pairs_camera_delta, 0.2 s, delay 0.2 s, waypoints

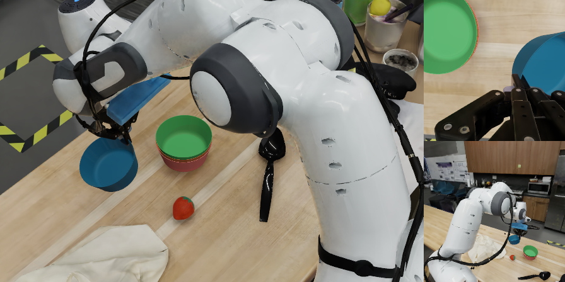R -175 -5 1382, 15 67 73, -64 63 -45, 2. Camera 1157, 0 -65 -76

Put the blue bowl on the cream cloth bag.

position x=+7 y=+36 z=+25 rotation rx=-7.8 ry=-11.8 rz=+10.9 grip=-2
